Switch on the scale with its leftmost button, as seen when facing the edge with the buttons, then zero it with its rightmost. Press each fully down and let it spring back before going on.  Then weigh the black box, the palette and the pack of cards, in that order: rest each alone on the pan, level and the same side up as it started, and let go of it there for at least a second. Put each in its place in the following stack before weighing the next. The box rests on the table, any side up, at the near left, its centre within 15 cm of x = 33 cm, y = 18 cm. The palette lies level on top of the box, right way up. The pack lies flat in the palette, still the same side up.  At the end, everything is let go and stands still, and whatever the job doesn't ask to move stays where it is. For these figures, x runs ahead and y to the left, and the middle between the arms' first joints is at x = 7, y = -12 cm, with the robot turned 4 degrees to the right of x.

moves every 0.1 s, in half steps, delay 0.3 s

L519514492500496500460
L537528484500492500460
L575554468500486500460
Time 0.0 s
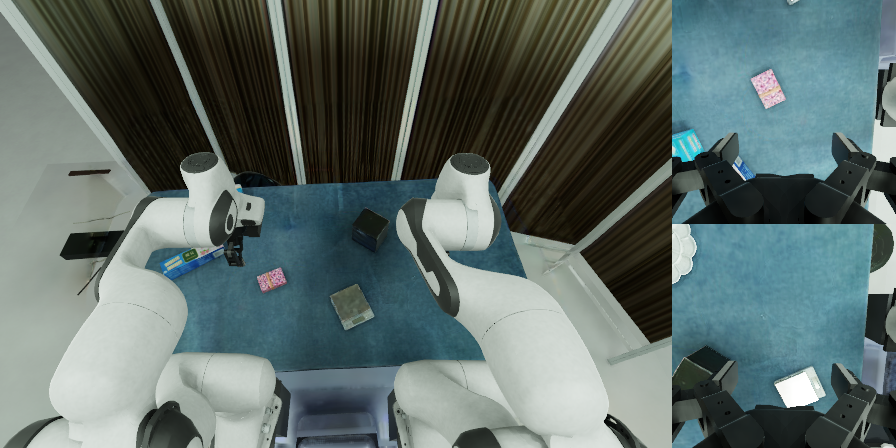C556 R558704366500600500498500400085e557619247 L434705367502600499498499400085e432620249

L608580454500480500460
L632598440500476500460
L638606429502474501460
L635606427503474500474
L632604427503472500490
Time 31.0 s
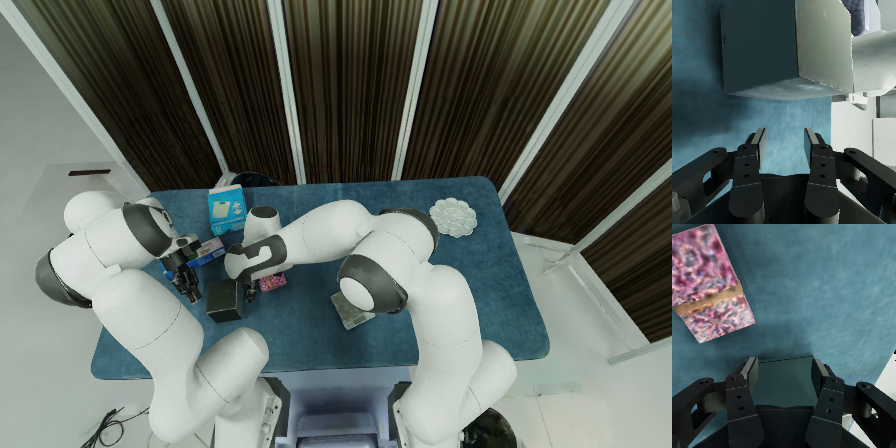C556 R425762361473592471514474405050e522634325 L383763356541563434508425434036e397633325

R651456564506508487500 L417390494564498513500
R675486570507506485482 L407402491574496514540
R682506571507504485482 L400412490578496515540
R679512569507502485484 L394416494577496514540
R675512568507500485500 L389418497577496514534
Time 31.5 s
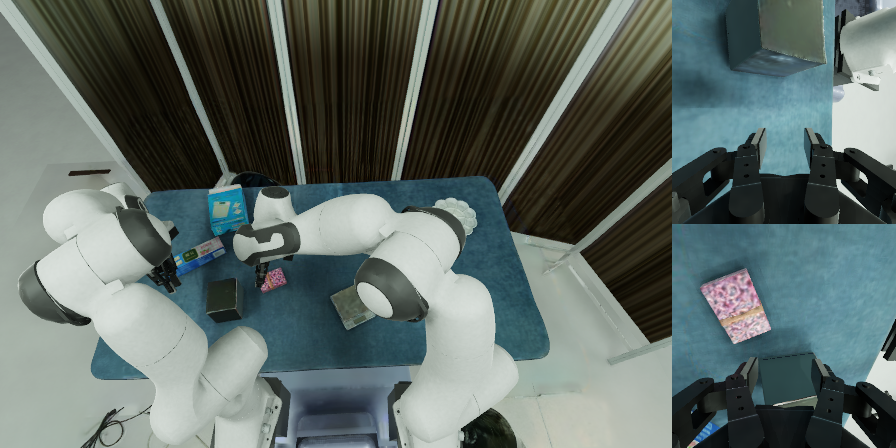C556 R441749371474593475509476403048e530627320 L367745359535581452509447416038e404623314

R670508570509500486500 L406430501565496512521
R669506571509500486500 L423442502555496511508
R669504571509500486500 L462466505535496508500
R669504571509500486500 L492484506522496505500
R666504571507500485500 L511494509512496502500
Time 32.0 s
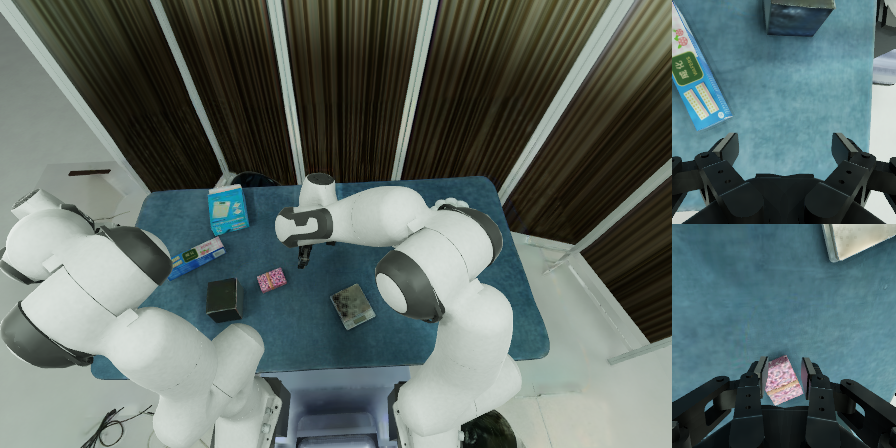C556 R473751386478596480504481402032e539623318 L344731359528596491511488401085e412616300

R666504571506500487500 L518498510510496500500
R665506573506500487500 L516498508510496500500
R665506573506498487500 L516498508510496500500
R664506574506498487500 L515498504507496501500
R663506579506500487500 L513494500
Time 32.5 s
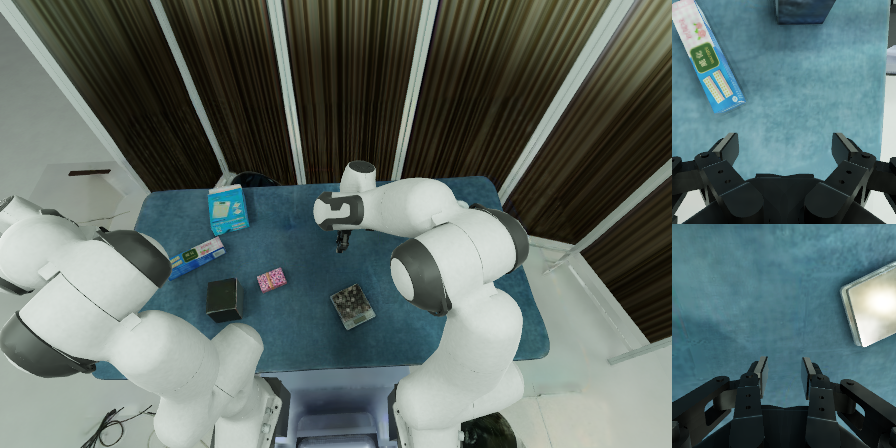C556 R503752401483598486500486401032e546622319 L341729359527596497511494401085e413615298

R661508585506500487500 L508494499
R658512591506500487500 L504494498
R660518595504500485500
R661524598504500485500
R661528600503500487500 L496504502
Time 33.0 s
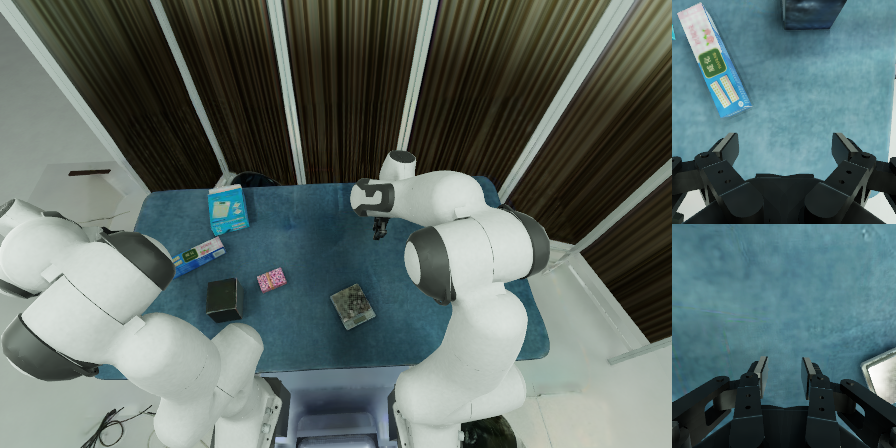C556 R534751413488599492497492400032e553622321 L343728360526596501513497401085e415615297

R662530602503500487500 L496504502
R664532603504500485500 L496504502
R665534601503500484500 L496504502
R655546595503500484500 L496504502
R646556590501500486500 L496504502
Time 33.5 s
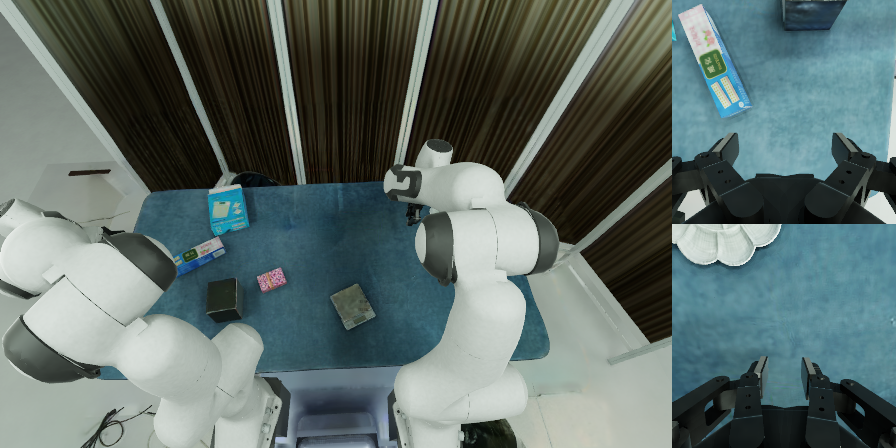C556 R563752427493600498494498400032e559627329 L343728360526597501513498401085e416614297

R608576573499498489500 L496504502
R577592558498496490500 L496504502
R544578541496496492500 L496504502
R523556532498496493500 L496504502
R513530526498496493500 L496502502
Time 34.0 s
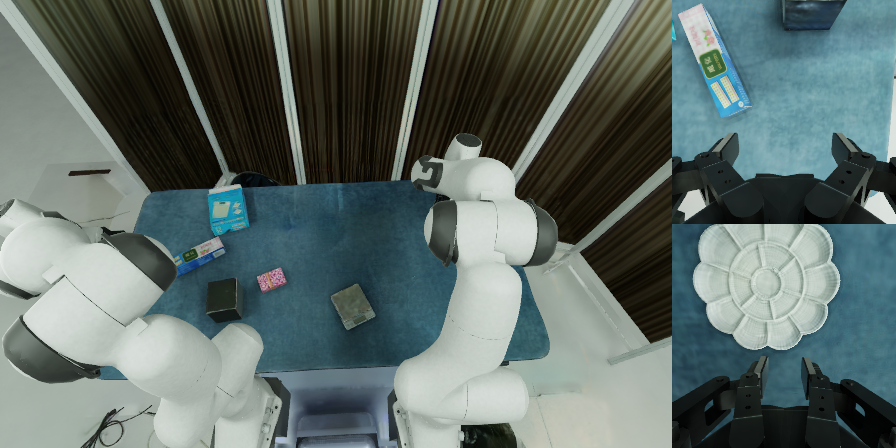C556 R587759439497600501491501400032e565635338 L343728359526597501513498401085e415614297

R511514522499496494500 L497500503
R510508519499496494500 L497498503
R510510516498496493500 L497496503
R510512513497496495500 L496496502
R506514508
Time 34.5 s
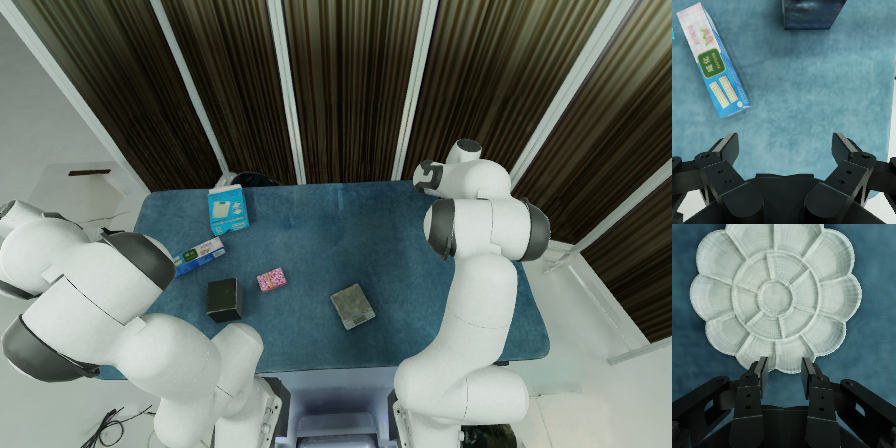C556 R588765441498600501492501400032e566640343 L343729359526596501513497401085e415615297

R503512505
R502506501
hold
R500494497
R501492496
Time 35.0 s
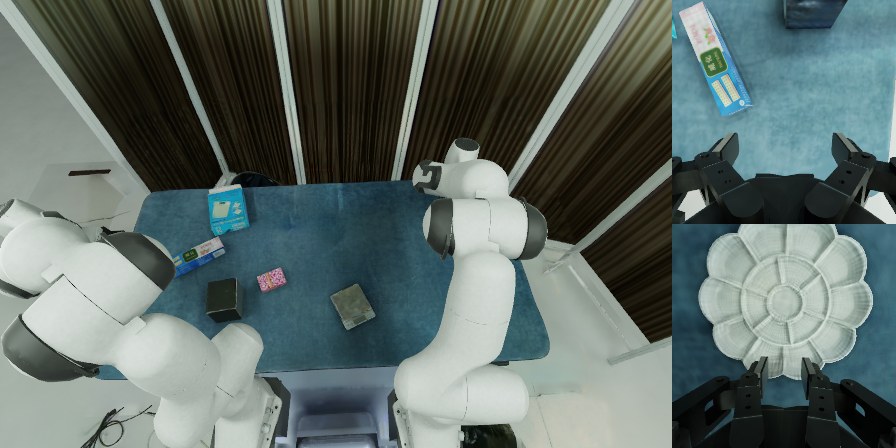C556 R589767443500600500494500400032e566642344 L342728360526597501513498401085e415615297

R499494494
R499494494
R499496494
R499496494
R499496494
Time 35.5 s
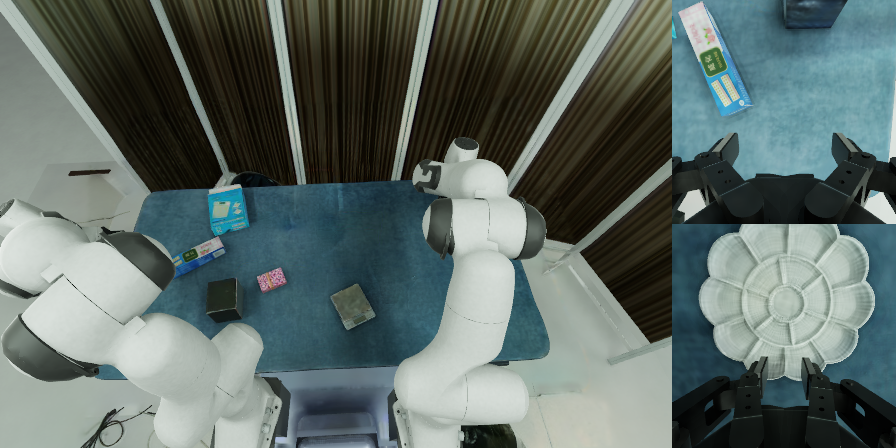C556 R590767443500600499494499400032e566643345 L342729360526597501513498401085e415615297

R499496494
R497510495
R497526495
R497534495
R497540497
R499542502
R499542507
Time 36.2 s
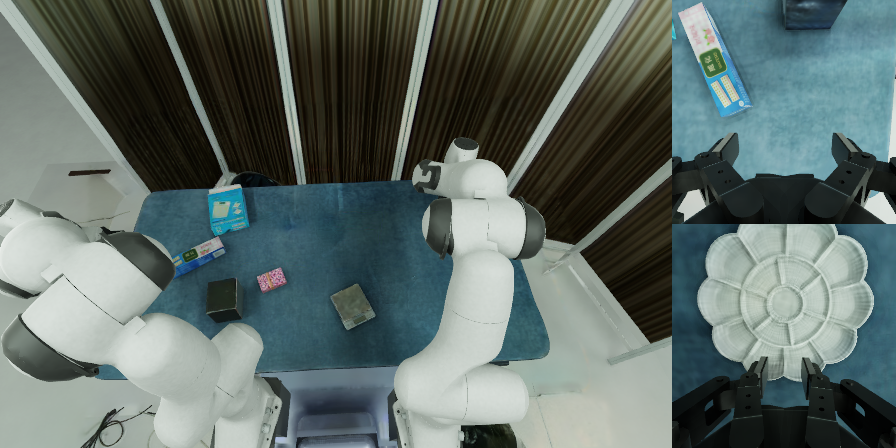C556 R589768443500600499493499400032e566643345 L343729360527596501513497401085e415615297

R501534508
R500528510
R501520511
R500516513
R500516513
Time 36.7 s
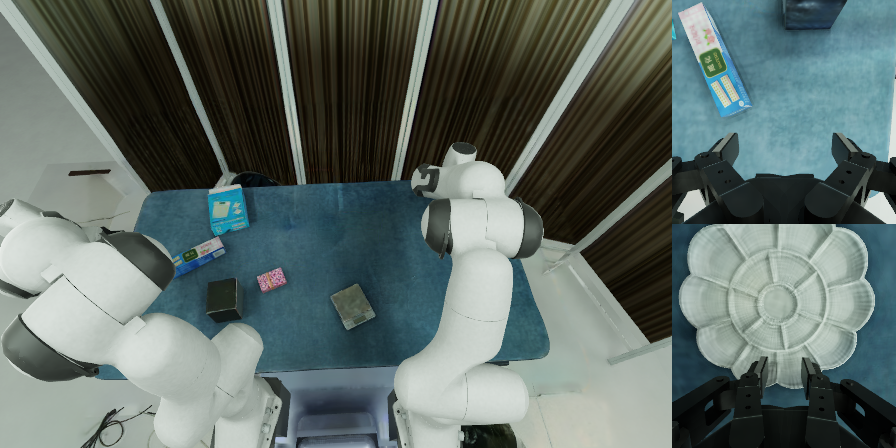C556 R589772441500600497493497400032e566644346 L343729360527596501513497401085e415615297

R500516513
R500516510
R499512507
R498508506502500501468
R496502505502500501468
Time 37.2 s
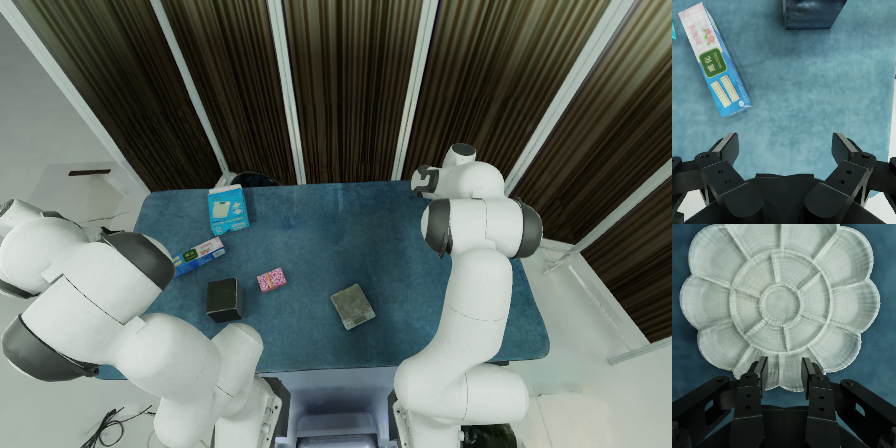C556 R590773442501600499493499400032e566645347 L343729360527596501513497401085e415615297

R496498505502500501470
R496496502500500503485
hold
hold
hold
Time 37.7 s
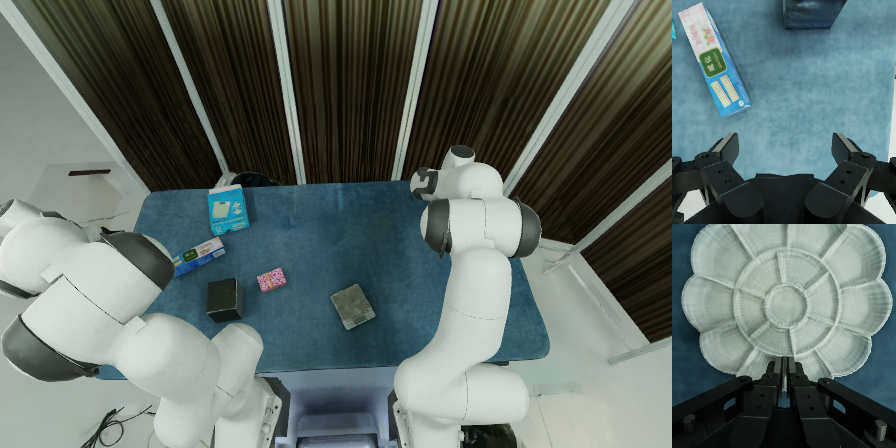C556 R589774443501600500494500400005e566646347 L343729360527596501513497401085e415615297

hold
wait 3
R494470492
R484444485
R447426451
R411416417
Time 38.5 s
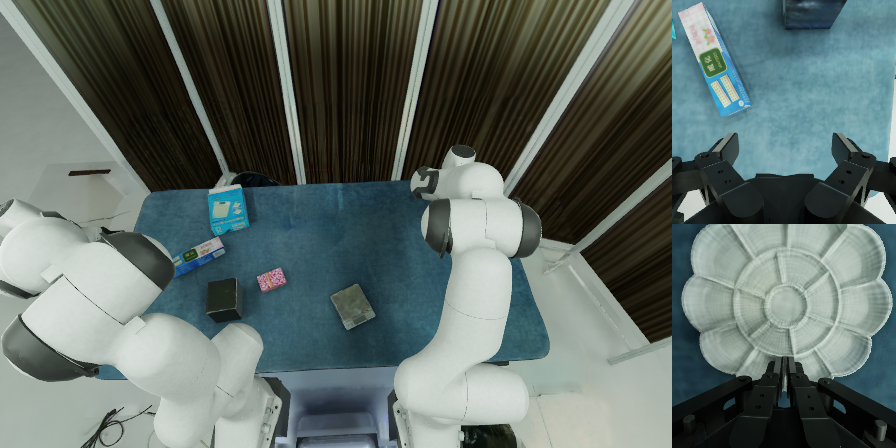C556 R589774443500600500493500400005e566644346 L343729360527596501513497401085e415615297

R376428380
R356446351498498496496
R352462340
R357474337502496494496
R364480337502496494496
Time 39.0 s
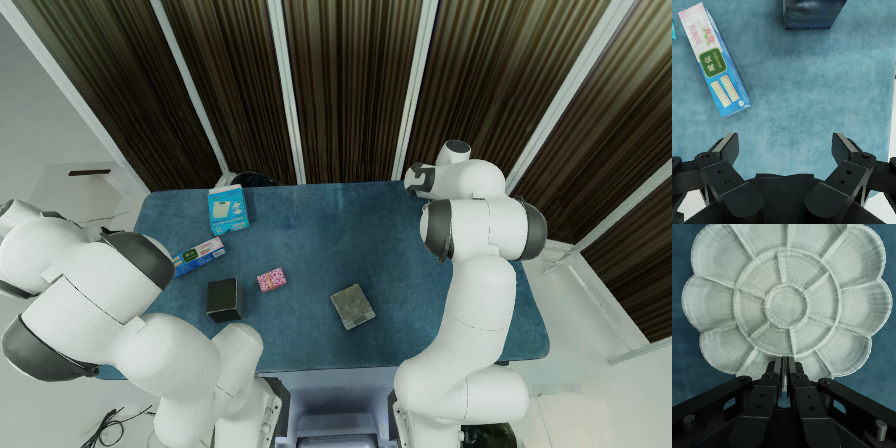C556 R575763435498600499493499400005e562636339 L343729360527596501513497401085e415615297

R369480341502498494496
R374478345502498494496
R373476349505498494496
R373476352505496494496
R373478352507496495496
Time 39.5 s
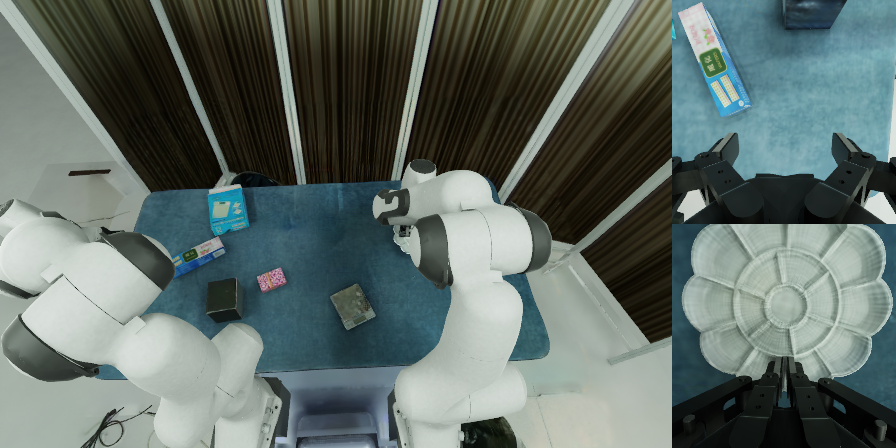C556 R546761411498600498494497400005e554624323 L343729360527596501513497401085e415615297

R373478352505496497496
R376480355505496497496
R377480356505498497496
R378480359505498497496
R384488364505498497496
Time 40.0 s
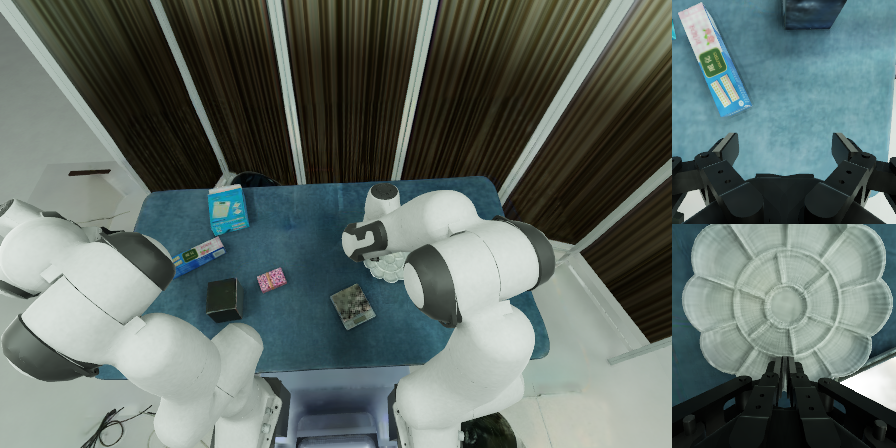C556 R519759387499600497495497400005e548617309 L343729360527596501513497401085e415615297

R387494369507496498496
R415516395507498498496
R441534418507498498496
R476532450507498498496
R497526475
